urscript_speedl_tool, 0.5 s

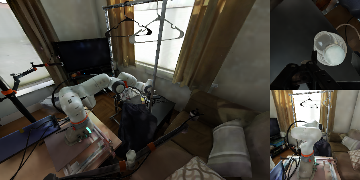R 190 875 898, 3 98 -20, -99 1 -11, 58. Camera 1068, 0 57 82, 100 0 0

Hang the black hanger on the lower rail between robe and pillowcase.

speedl(in_tool([0.016, 0.009, -0.139, -0.06, -0.08, 0.01]), a=5)
rq_move(72)
